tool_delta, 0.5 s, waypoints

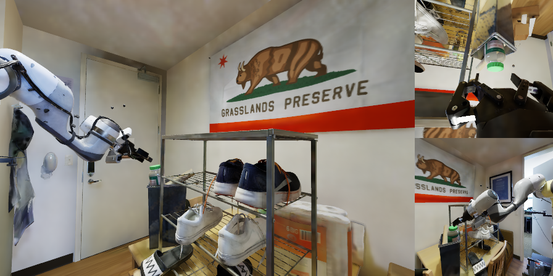R -328 107 916, 59 56 59, -75 10 66, 88. Camera 594, 0 -3 100, 100 -2 0

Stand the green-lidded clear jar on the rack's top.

R502509567497502500500
